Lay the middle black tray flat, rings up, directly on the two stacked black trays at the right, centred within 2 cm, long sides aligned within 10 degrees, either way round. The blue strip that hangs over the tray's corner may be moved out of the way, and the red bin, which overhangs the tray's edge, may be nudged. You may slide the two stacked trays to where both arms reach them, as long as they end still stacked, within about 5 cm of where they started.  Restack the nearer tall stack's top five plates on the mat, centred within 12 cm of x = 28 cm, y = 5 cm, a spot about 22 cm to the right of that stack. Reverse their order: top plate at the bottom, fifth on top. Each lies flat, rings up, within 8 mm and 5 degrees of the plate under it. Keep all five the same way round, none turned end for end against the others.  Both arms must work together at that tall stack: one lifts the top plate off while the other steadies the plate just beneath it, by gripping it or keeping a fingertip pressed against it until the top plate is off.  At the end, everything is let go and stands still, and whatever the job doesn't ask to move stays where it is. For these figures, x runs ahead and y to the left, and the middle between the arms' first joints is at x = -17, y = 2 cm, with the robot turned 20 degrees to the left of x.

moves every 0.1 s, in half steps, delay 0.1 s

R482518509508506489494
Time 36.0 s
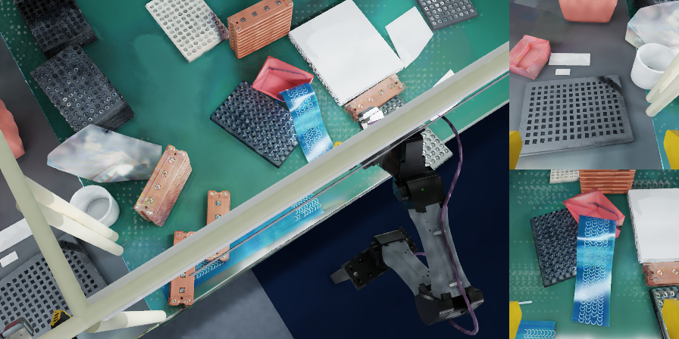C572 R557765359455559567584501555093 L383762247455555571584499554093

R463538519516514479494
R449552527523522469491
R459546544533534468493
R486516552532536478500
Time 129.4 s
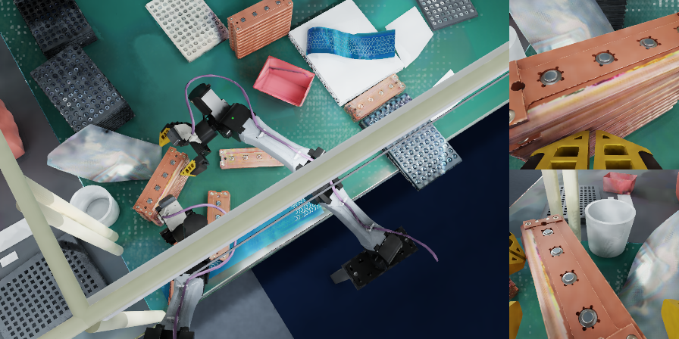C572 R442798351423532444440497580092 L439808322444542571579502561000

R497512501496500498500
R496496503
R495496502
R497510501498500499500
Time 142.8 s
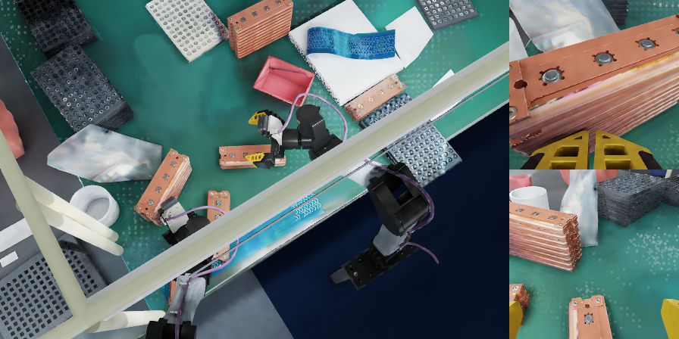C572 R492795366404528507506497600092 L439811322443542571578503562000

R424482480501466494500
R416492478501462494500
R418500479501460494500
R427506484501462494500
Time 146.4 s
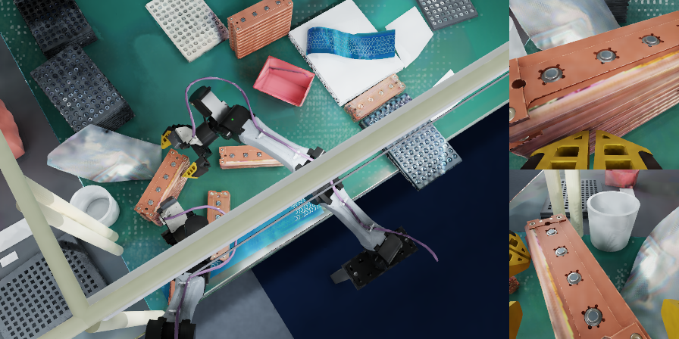C572 R443801350424534444440497580092 L439812322443543570579503561000

R499496502 L499496502
L499496502
L499496502
hold
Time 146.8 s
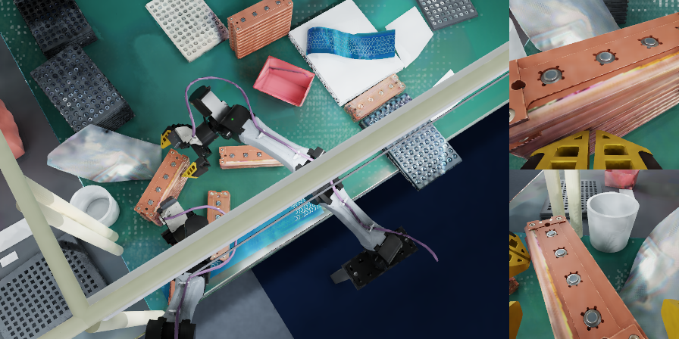C572 R443800350424533444440497580092 L439812322443542571579503561000

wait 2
R495510502
R492518502497500501500
R490524502
R490522502496500500500
R493520501
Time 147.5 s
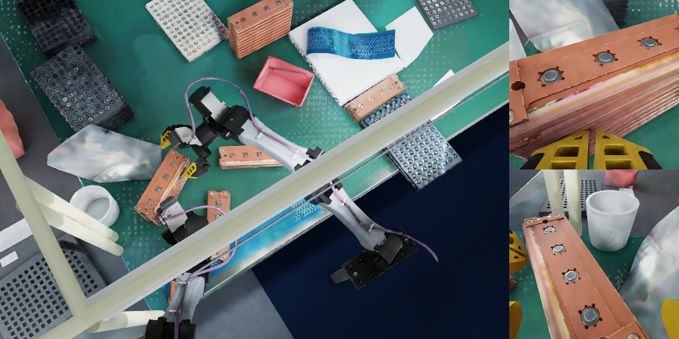C572 R442803351424533444440497580092 L439812322443542571579503561000

R494516499496500498500
R494518499496500498500
R494522499495500497500
R496522500495500497500
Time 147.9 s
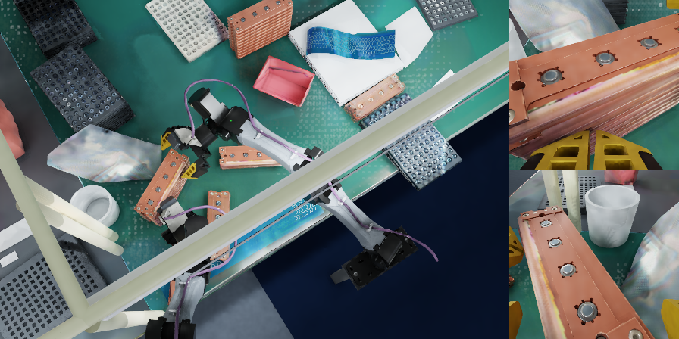C572 R442805351424534444440498580092 L439812322443542571579503561000

R496512500
R496502498
R496496498
R496496500
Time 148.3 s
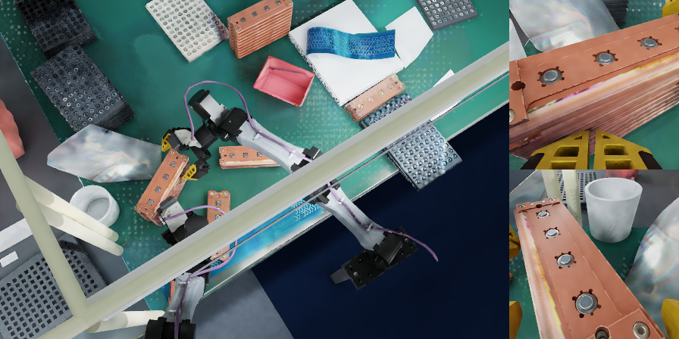C572 R442807351425534444440500580092 L439812322443542571579503561000

R496496500
R496496498
R496498498
hold
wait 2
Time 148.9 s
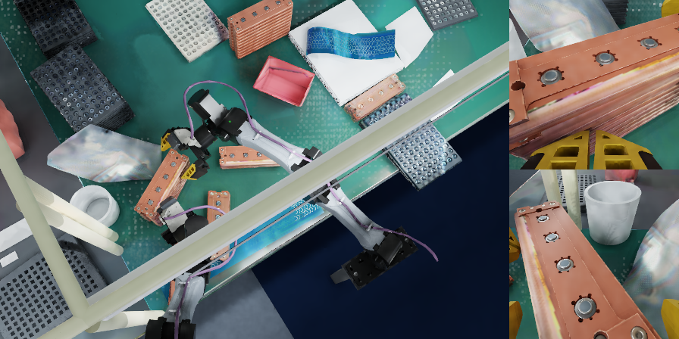C572 R441807351424533443440500580092 L439812322443542571579503561000

hold
hold
R500504500
R500506500499500497475 L499498502
